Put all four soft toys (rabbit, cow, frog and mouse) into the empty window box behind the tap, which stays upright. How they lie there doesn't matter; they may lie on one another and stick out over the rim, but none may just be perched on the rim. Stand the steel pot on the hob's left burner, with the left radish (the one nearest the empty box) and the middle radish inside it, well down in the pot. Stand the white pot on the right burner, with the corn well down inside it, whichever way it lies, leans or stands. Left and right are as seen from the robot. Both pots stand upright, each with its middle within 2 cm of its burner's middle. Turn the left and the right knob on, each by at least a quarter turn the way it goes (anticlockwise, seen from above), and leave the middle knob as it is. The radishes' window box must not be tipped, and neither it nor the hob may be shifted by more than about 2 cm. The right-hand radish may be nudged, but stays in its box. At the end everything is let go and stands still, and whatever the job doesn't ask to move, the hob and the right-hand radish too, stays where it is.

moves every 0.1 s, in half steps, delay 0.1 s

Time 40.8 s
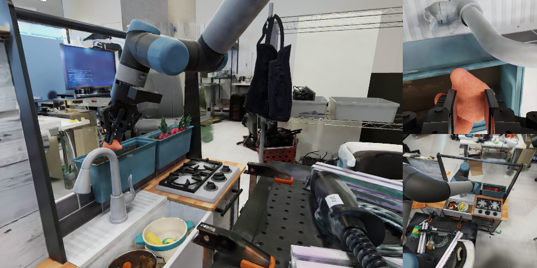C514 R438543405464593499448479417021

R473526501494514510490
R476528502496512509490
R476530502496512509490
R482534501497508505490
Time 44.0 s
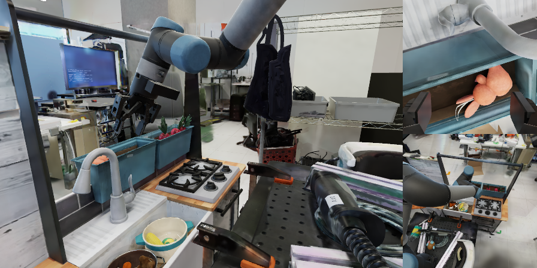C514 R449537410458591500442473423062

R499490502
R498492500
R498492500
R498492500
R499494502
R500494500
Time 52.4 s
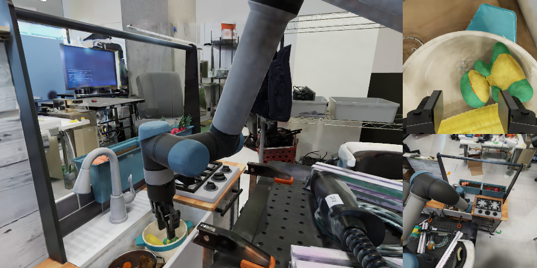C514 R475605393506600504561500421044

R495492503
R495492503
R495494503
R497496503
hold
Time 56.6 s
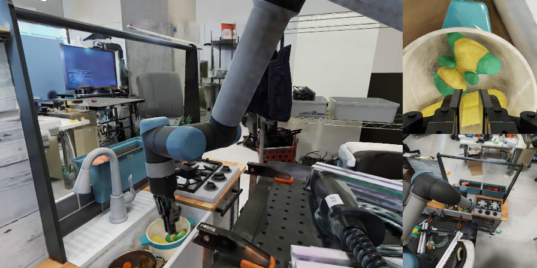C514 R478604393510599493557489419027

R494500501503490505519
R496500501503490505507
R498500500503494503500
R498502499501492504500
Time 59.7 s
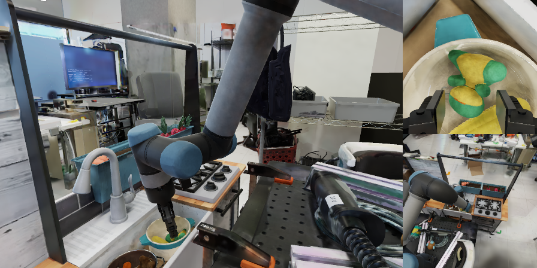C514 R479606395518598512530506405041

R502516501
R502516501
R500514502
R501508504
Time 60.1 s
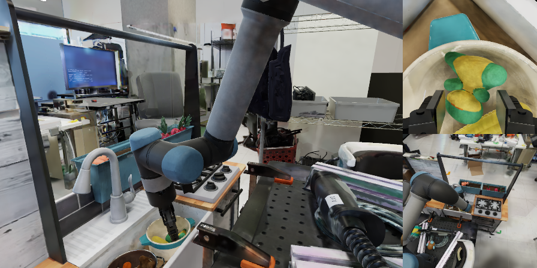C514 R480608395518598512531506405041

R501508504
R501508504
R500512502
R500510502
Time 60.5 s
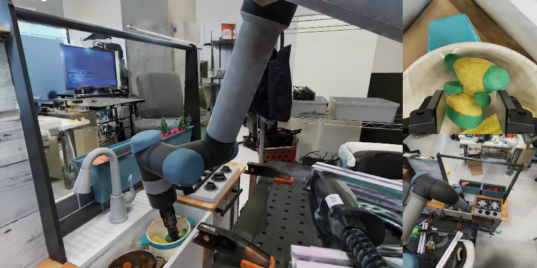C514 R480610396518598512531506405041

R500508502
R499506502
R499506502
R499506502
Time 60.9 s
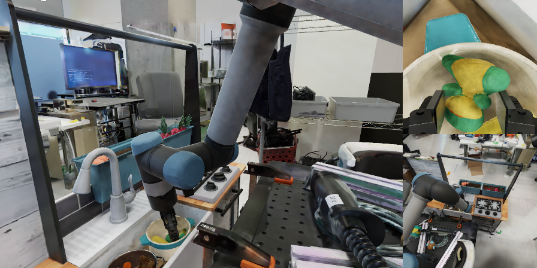C514 R480611396518598512531506405041

R500506502
R500506502
R500506502
R500506502
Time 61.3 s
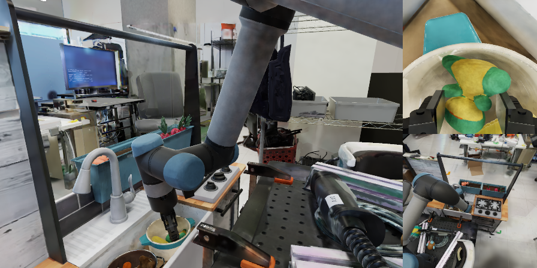C514 R480612396518598512531506405041

R499506502
R499506504
R499506502
R500506502
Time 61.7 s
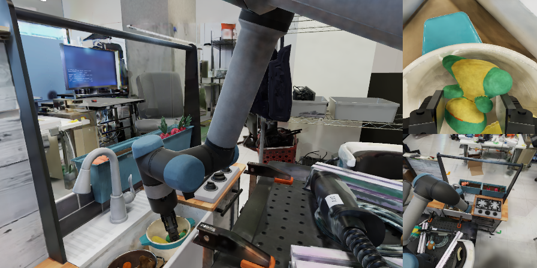C514 R480613396518598512531506405041

R500506502
R500506502
hold
hold
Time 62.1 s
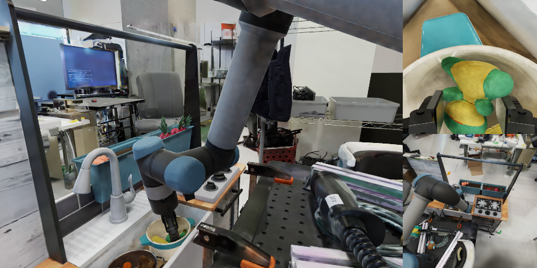C514 R481614396518598512531506405041

hold
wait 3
R498500500500500500460
R500500500500500500460
R500500500500500500460
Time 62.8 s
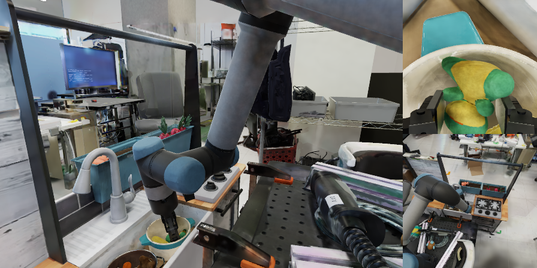C514 R480614396518598512531506405033

R500500500500500500474
R500500500500500498475
R500500500500500498475
hold
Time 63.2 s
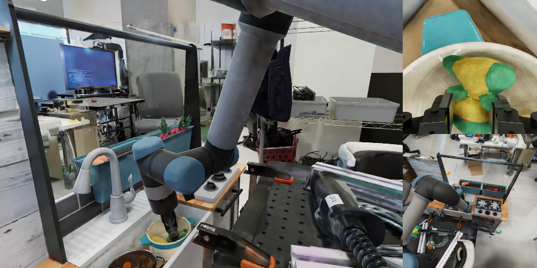C514 R480614397519597512531506405025

hold
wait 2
R495482495
R490466492
R487440491
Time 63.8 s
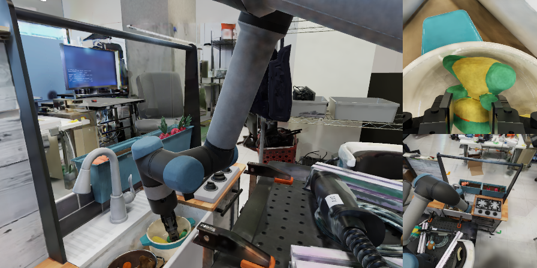C514 R480613396519597512531506405025

R486424493
R486410495
R486406495
R493436498
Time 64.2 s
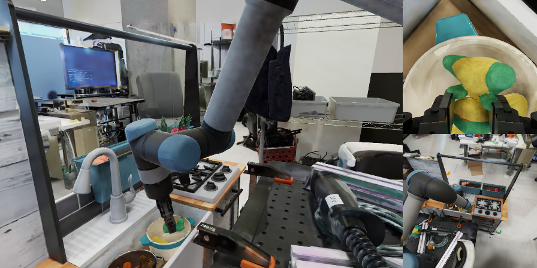C514 R478600395519597512531505405025

R496468499
R498494500
R498494500
R498494500
R498494500
R498496500
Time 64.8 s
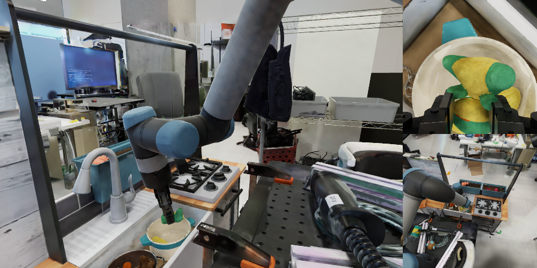C514 R477594395519597512531506405025

hold
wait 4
R493486506499504504490
R486470510498508509490
R472442521494516516490
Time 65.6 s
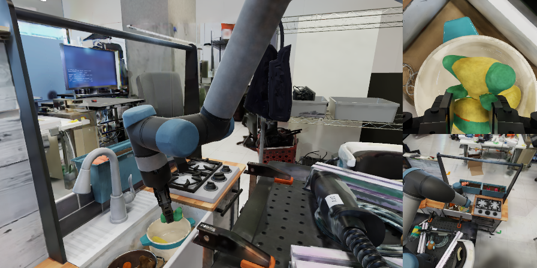C514 R477593395518598511529506405025

R462426530491522521490
R453406541489528528490
R449398544489530530490
R446392547489530530490
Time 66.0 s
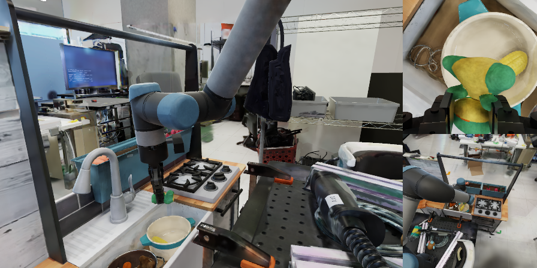C514 R470579400505600504515503401025

R446392547489530530490
R446392547489530530490
R448392546489532530490
R450398546489530528490
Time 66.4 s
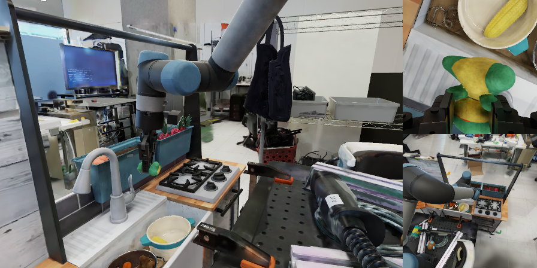C514 R459558408484599497494496400025

R451406543490528525490
R458432538493522520490
R462452530494518516490
R471474524495512514490
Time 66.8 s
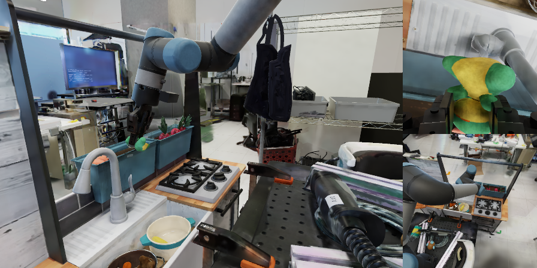C514 R451545413471596494481489402025

R472484521497510511490
R476496519498508509490
R474498519498510507490
R472502520496508507490
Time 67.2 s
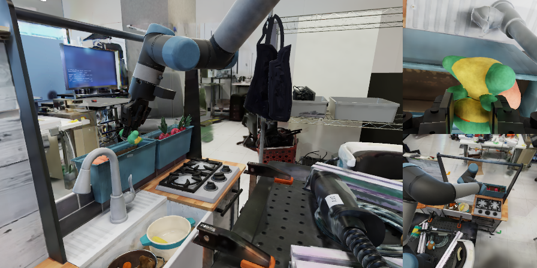C514 R446541416465593494476485404025

R472506520496508507490
R471510518496508507490
R473514517498510507490
R473518515496510509490
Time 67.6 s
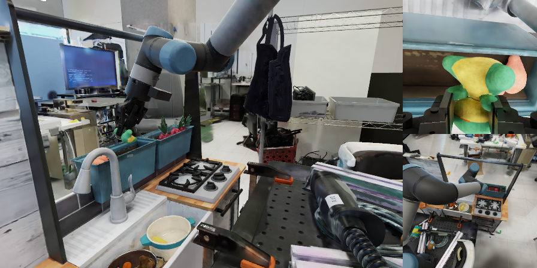C514 R441541419460591494472482406025

R475522515496510509490
R478526512498506507490
R483530513
R488534509
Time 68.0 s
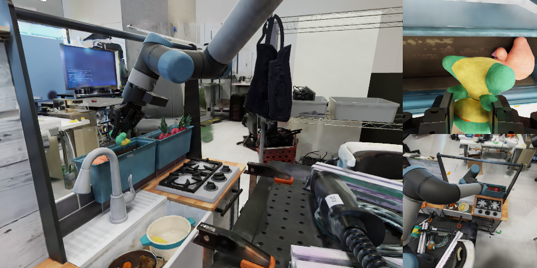C514 R436545421455589495468479408025

R490536509
R493536506
R495538505
R497538503
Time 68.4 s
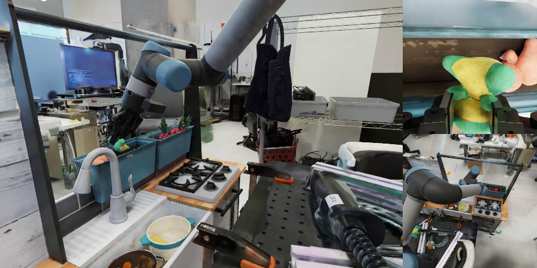C514 R435550422455589495468479408025

R497540503
R497538503
R499536502
R499524502500500500529
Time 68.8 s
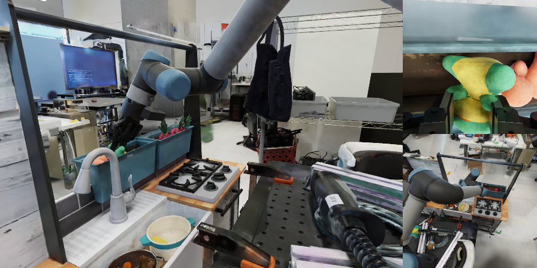C514 R434555423455589495468479408025

R499514502500500500529
R500508502500500500529
R500508502500500498521
R500508502500500498509
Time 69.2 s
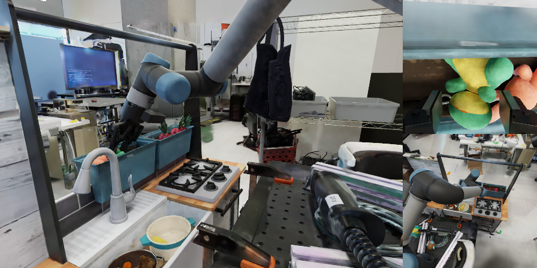C514 R434556423455589495468479408050

R500508502
R500506500
R500504500
hold
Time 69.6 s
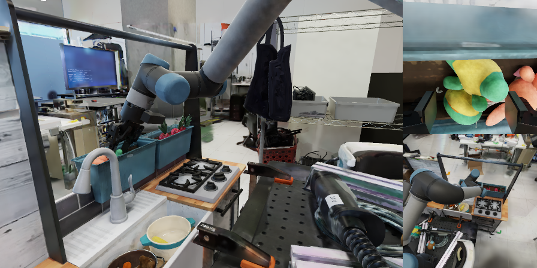C514 R434557423456589495468479408054

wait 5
R500486500
R500472500
R516452492
R531440486
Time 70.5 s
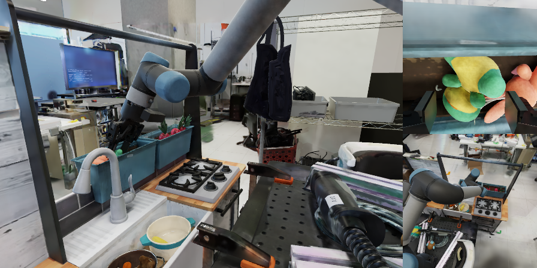C514 R435555423456590494468479408054

R559432473
R574432467
R585432460
R585432462
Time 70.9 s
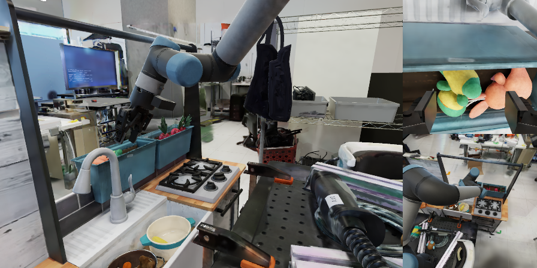C514 R445545417456590494468479408054

R576440466
R567446471
R537466484
R517480494
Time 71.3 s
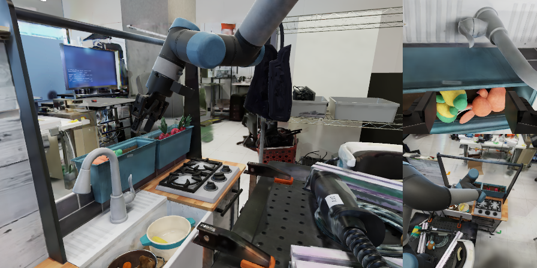C514 R458536411456590494468479408054

R500494500
R500494500
R500496500
hold
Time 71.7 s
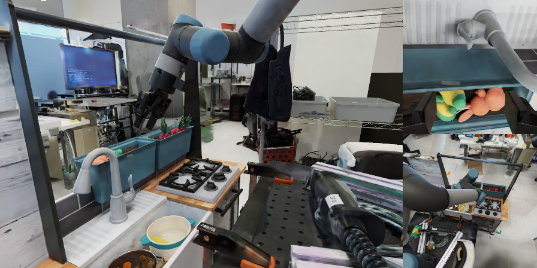C514 R459534411456590495468479408054

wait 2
R498512492500500498500
R493550471500496485500
R487600441503492470500
R485648409507488455500
R492676387511484446500
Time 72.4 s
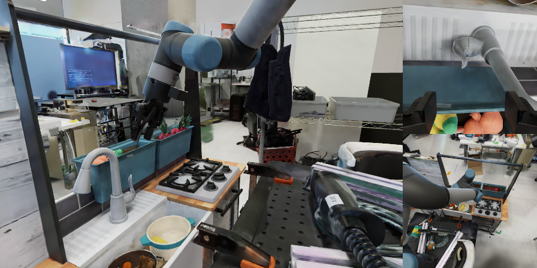C514 R458545404466594495469484406054

R500688372515480438500
R514682368521476435500
R523666370527474437500
R528644383529472443500
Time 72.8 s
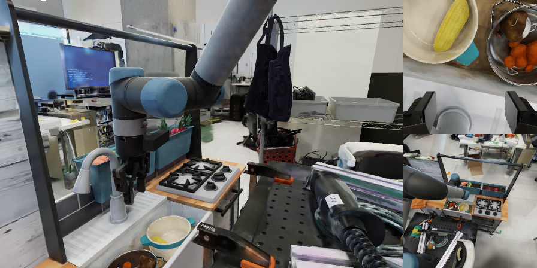C514 R459577382504600504479504402054

R529616402529474453500
R524586426524478465500
R517552452515486478500
R507526478506494490500
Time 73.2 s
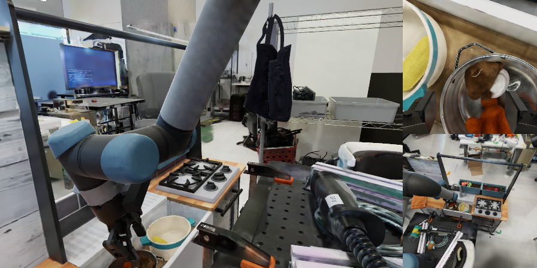C514 R463596366529593523497524403054

R502510493
R501506498
R501506498
R501506498
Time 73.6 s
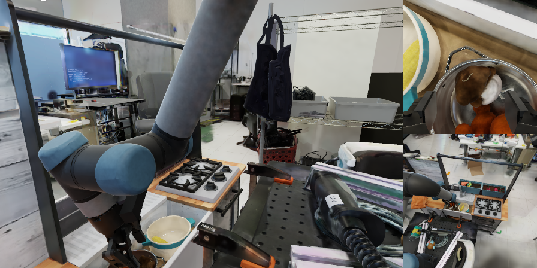C514 R464597364531592524499526403054

R501506498
R501504498
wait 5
R500508506500484494500
R501514510501470487500
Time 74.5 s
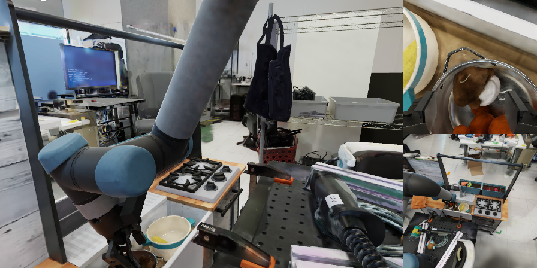C514 R464598364531592525500526403054

R502520514500464485500
R503522512501470487500
R505524511500482494500
R507526511500492498500
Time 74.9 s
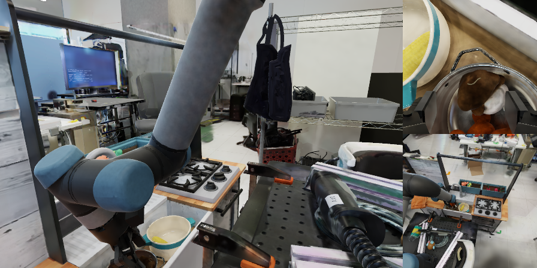C514 R465602366533589531521525406054

R507526511
R509526510
R506516507
R503506505
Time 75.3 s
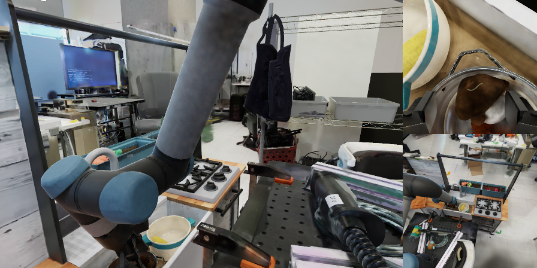C514 R466606367533589532523525406054

R501500504500500500460
R501500504500500500460
R500500502500500500460
R500500502500500500462
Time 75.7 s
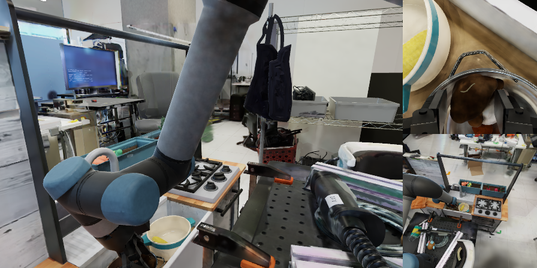C514 R466606368533589532523525406031

R500500500500500500477
R500500500500500500478
R500500500500500500478
R500500500500500500478
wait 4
R498484499
R495468497
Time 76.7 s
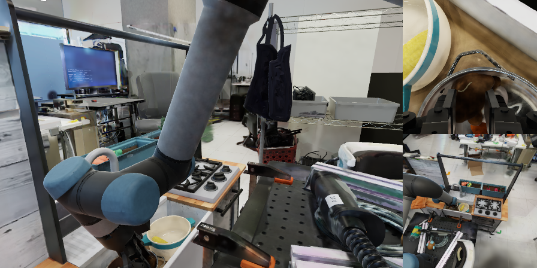C514 R466606368533589532523525406022

R493440496
R492424494
R492412494
R494410493
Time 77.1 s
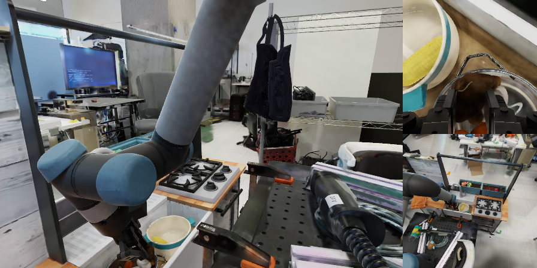C514 R465595367533589531523525406021

R497438495
R497470497
R498494499
R498496499
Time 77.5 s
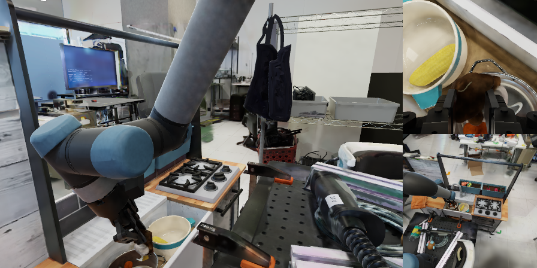C514 R465587367533589532523525406021

R500496498
R500496498
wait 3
R499488511499502504490
R498476525498504509490
R496454550494508518490
R496440567491510523490
R495424586491512529490
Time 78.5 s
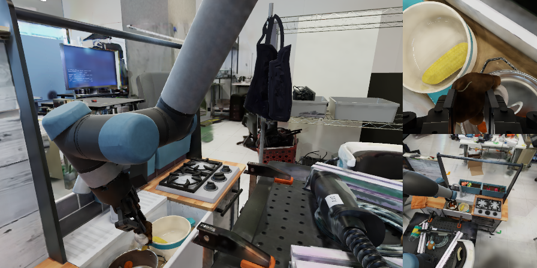C514 R464582372527592528518524405021

R493416595489512532490
R495412600490514535490
R495412600490514534490
R495412600490514534490
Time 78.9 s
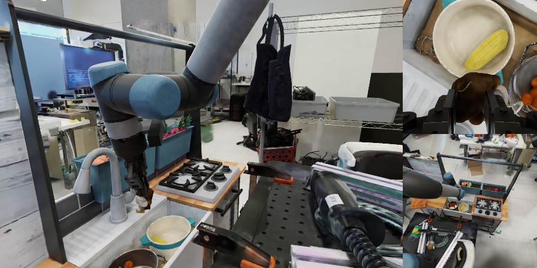C514 R463567388510597521506520402021

R493412601490514534490
R492412599489514536490
R493412601490514534490
R494420590491512531490
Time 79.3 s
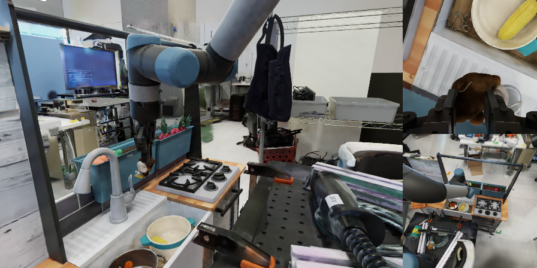C514 R461550408488598513492512401021

R496428582492512527490
R493450560493510520490
R490464548496508516490
R487480536497504513490
